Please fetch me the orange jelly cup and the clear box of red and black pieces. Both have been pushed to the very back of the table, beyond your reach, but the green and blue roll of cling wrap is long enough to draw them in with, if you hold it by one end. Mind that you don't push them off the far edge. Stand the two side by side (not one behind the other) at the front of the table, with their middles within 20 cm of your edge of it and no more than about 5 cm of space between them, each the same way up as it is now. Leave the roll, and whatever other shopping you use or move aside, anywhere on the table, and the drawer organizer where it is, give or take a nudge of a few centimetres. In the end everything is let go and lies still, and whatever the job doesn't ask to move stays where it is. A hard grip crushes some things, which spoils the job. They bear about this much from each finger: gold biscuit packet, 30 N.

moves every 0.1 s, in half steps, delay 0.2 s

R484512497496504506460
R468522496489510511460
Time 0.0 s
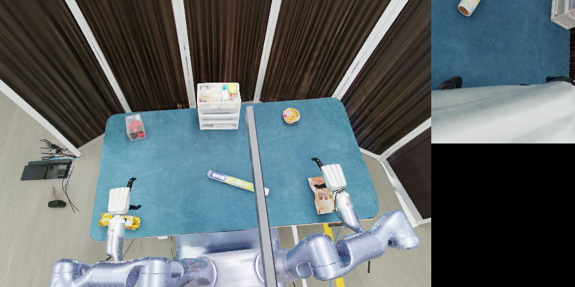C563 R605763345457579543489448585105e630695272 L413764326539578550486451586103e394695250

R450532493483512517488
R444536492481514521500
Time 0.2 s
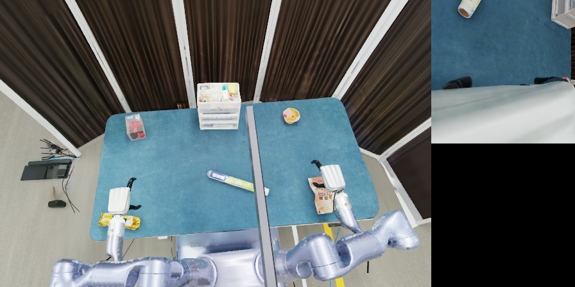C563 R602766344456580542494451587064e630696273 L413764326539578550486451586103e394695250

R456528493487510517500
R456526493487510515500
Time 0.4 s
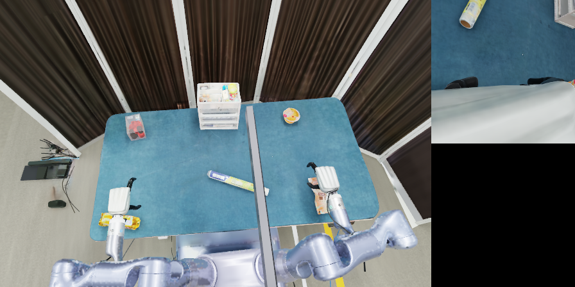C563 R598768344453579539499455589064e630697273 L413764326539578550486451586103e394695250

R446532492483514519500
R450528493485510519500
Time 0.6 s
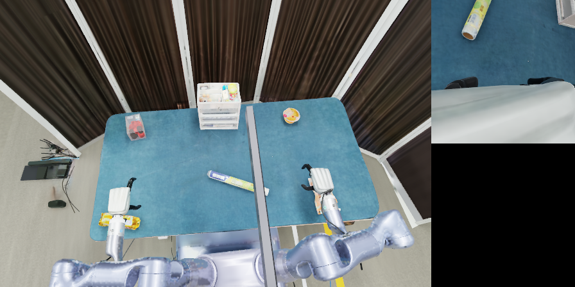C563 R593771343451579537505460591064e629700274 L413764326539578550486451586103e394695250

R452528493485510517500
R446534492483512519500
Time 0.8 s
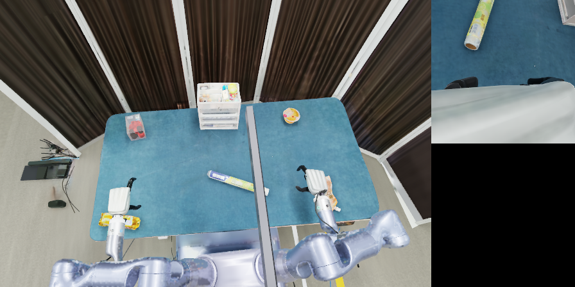C563 R587775342446577534513467594064e628703275 L413764326539578550486451586103e394695250

R450528493485508519500
R452528493485508519500
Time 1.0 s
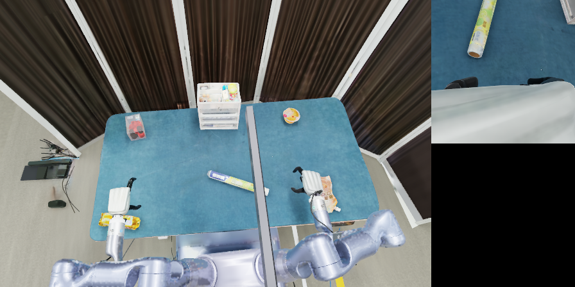C563 R583777341444576533517472595064e627705275 L413764326539578550486451586103e394695250

R444534492482510521500
R449530490485506517500
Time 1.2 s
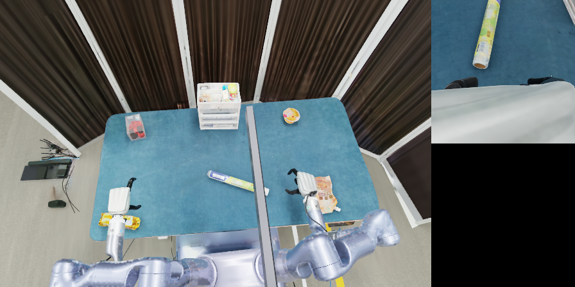C563 R578781340439574530523480595064e625710276 L413764326539578550486451586103e394695250

R454530493487506517500
R456532495487508519500
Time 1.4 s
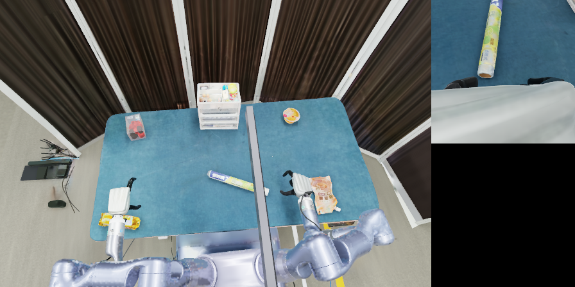C563 R573784339436572528526486596064e624712277 L413764326539578550486451586103e394695250

R458532493487506517500
R472520496491504511500
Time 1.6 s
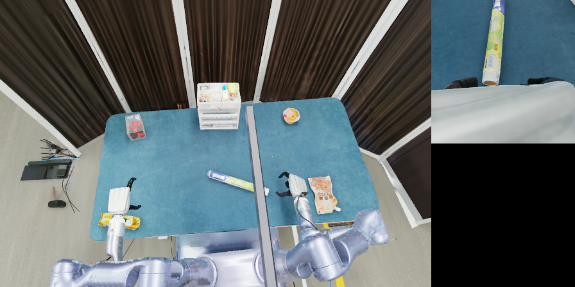C563 R569787339432569526529492595064e622715278 L413764326539578550486451586103e394695250

R480520499493502508500
R484522501493502508500
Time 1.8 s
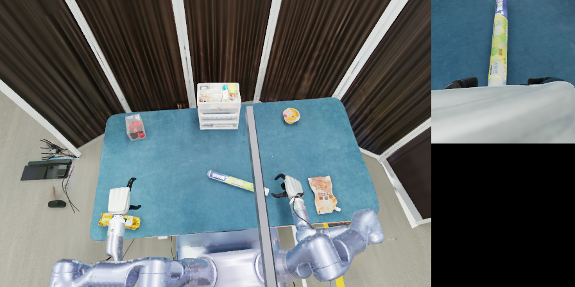C563 R565790338429566525531498595064e621718279 L413764326539578550486451586103e394695250

R486520499493502508500
R488516499496502506500
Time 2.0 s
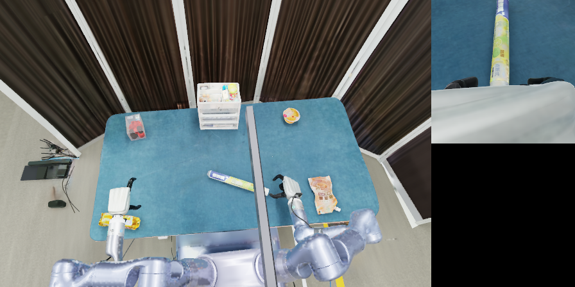C563 R563792338427564524532502595064e620719279 L413764326539578550486451586103e394695250

R490514499496500506500
R490512499496500506500
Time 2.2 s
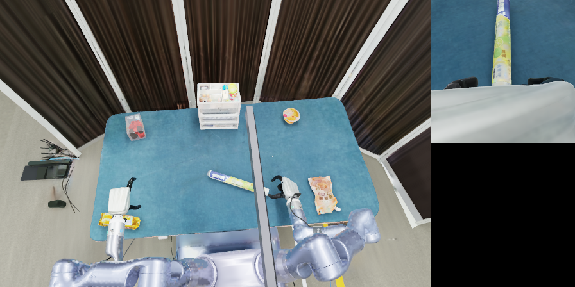C563 R562794338426563523533504594064e619720279 L413764326539578550486451586103e394695250

R492512501496502504500
R492512501496502504500
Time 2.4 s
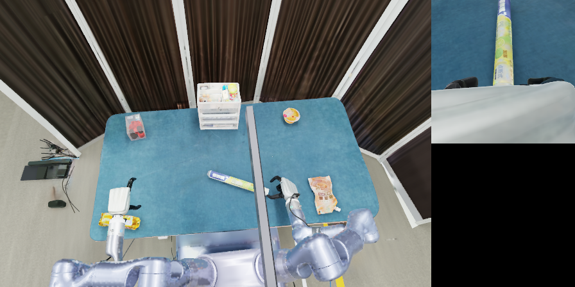C563 R561795338425562522533506594064e619720279 L413764326539578550486451586103e394695250

R492508499
R496504500
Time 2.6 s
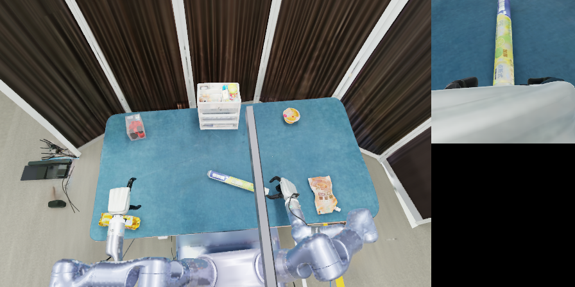C563 R560796338424561522533508594064e618721280 L413764326539578550486451586103e394695250

hold
hold
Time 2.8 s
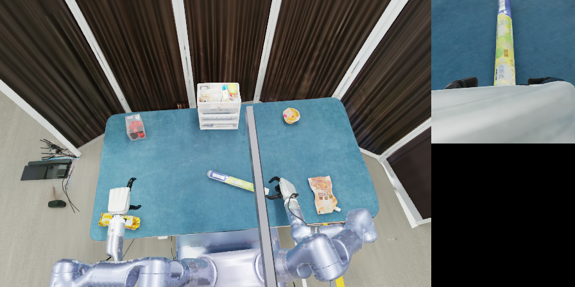C563 R560797338424561521533509594064e618721280 L413764326539578550486451586103e394695250

hold
R496518504
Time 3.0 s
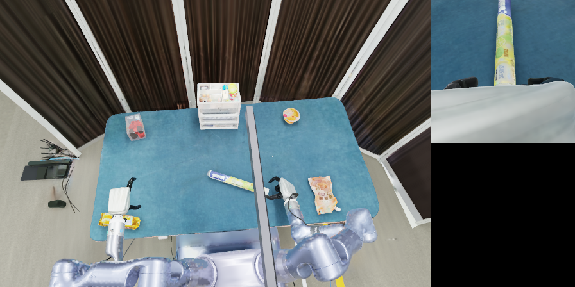C563 R560797338424561521533509594064e618721280 L413764326539578550486451586103e394695250

R492532505
R488528503
R490524501
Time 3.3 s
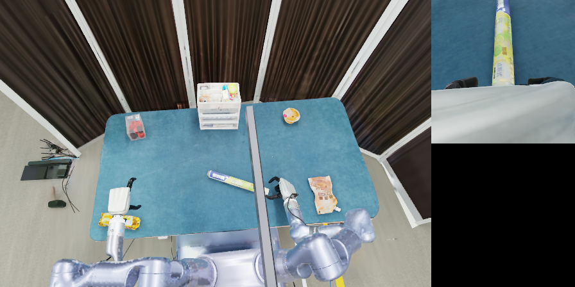C563 R560799338424561522534509594064e617723280 L413764326539578550486451586103e394695250

R492522501
R492520499
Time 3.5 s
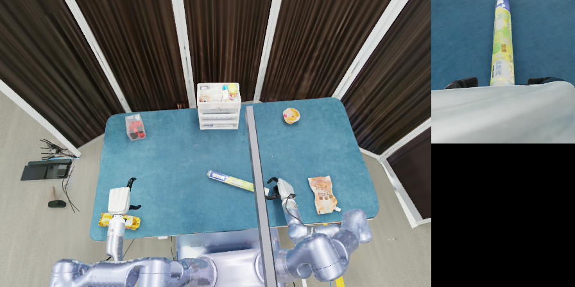C563 R559803339424561522534509594064e615725280 L413764326539578550486451586103e394695250

R492516499
R494514500
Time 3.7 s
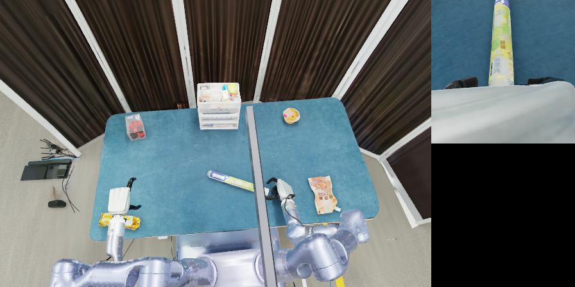C563 R559804339424561522534509594064e614726280 L413764326539578550486451586103e394695250

R494512500
R494514500
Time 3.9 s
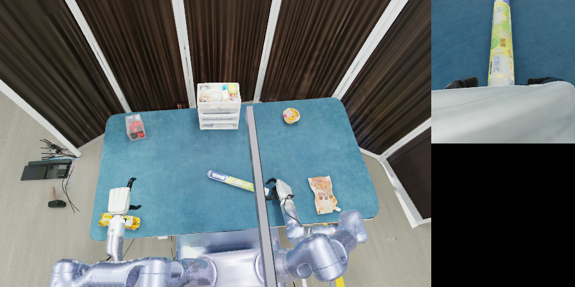C563 R558806339424561522534509594064e613727280 L413764326539578550486451586103e394695250

R494512500
R496506500
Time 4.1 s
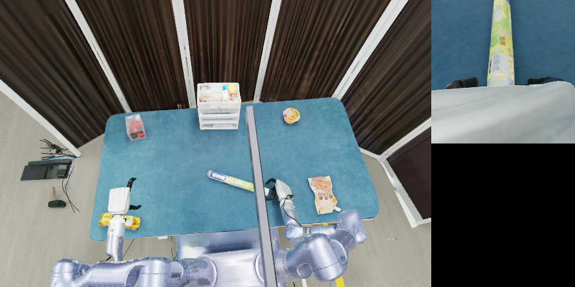C563 R558808339424561522534509594064e613728280 L413764326539578550486451586103e394695250

hold
hold
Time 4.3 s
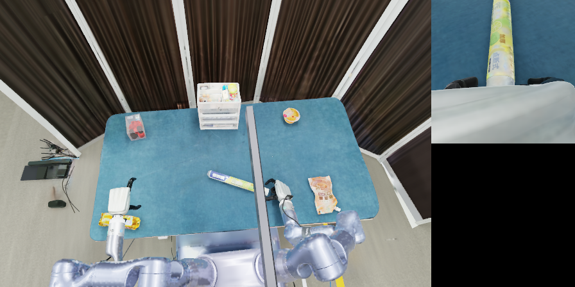C563 R557808339424561522534509594064e612729280 L413764326539578550486451586103e394695250

hold
R498500500500500502460
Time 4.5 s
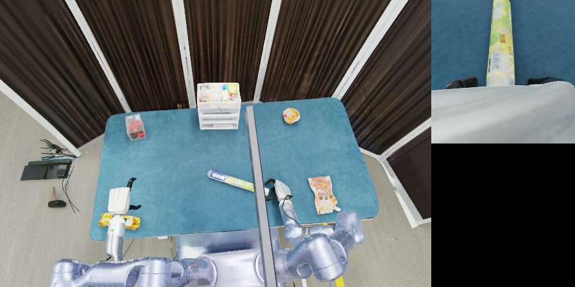C563 R557808339424561522534509594064e612729280 L413764326539578550486451586103e394695250

R498500498500500502460
R500500498500500500464
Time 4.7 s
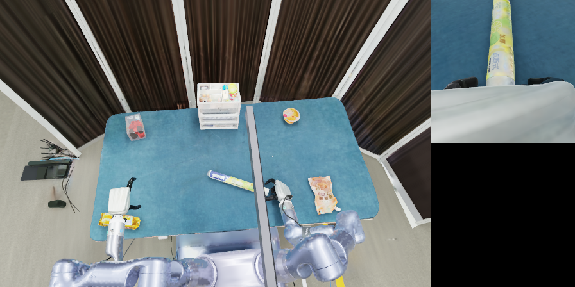C563 R557808339424561522534509594052e612729280 L413764326539578550486451586103e394695250

R502500500500500500470
R502500500500500500470
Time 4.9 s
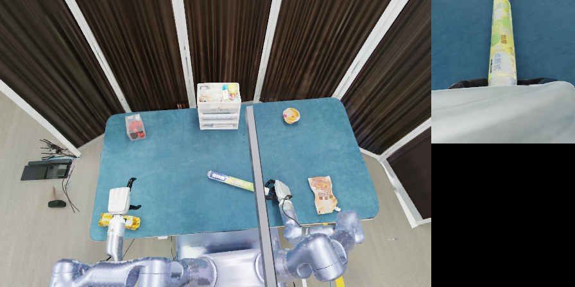C563 R557808339423561521533509594036e612729280 L413764326539578550486451586103e394695250

R500500500500500500470
R506482500498504494490
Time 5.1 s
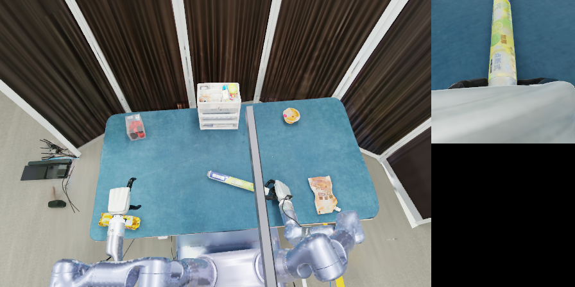C563 R557808339423561521533509594036e612728280 L413764326539578550486451586103e394695250

R510466503495508488490
R533454514493520485490
R555452522491528485490
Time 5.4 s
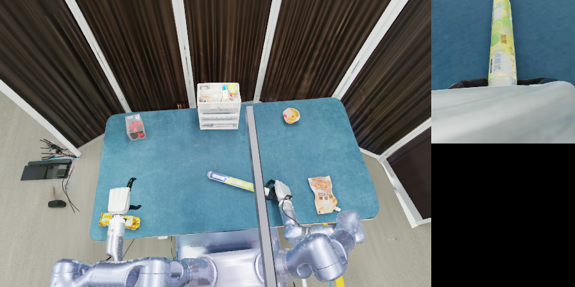C563 R558805338427565521535509593036e613728281 L413764326539578550486451586103e394695250

R567462523493530489490
R567472523494530494490
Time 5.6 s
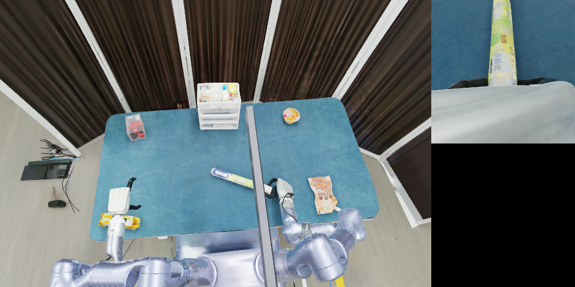C563 R561802340432569524542510590036e613726282 L413764326539578550486451586103e394695250

R551480516494522494490
R551482516496522496490
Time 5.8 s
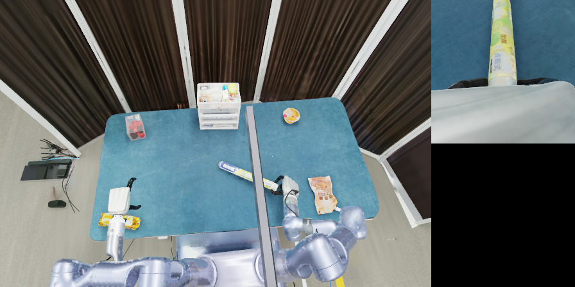C563 R568798342437572530552511585036e614725283 L413764326539578550486451586103e394695250

R561484516496526498490
R559486516496524498490
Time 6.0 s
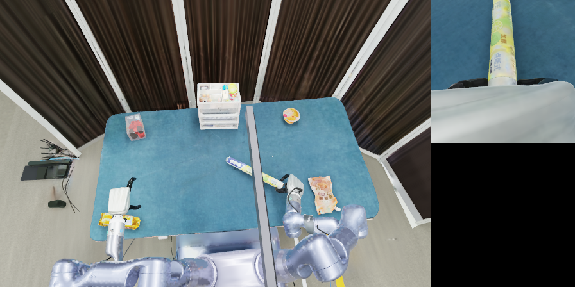C563 R574797343441574533559511580036e614724284 L413764326539578550486451586103e394695250

R557488516496522498490
R563486516496524498490
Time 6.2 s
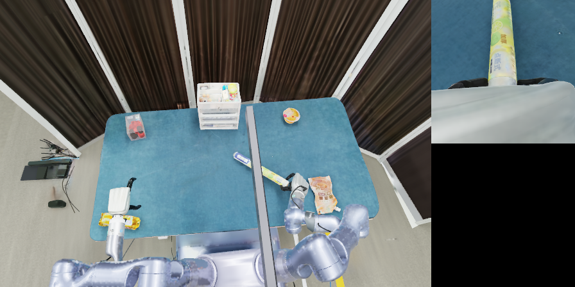C563 R581795345446575538567512573036e615722284 L413764326539578550486451586103e394695250

R563486516498524498490
R563488516498524500490
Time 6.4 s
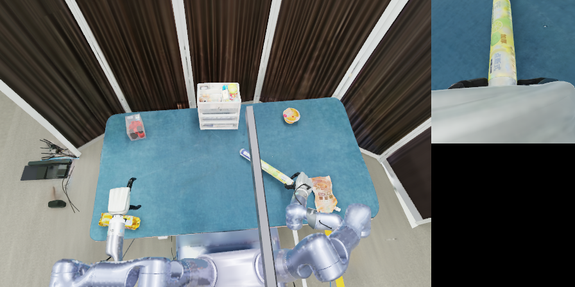C563 R588794346450576540573513567036e616721284 L413764326539578550486451586103e394695250

R567490519496526500490
R565488519496524498490
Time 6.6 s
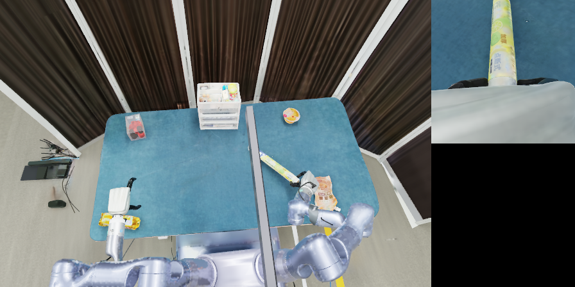C563 R592793348453577543577513562036e617720284 L413764326539578550486451586103e394695250

R561488518498524500490
R567490521498524500490
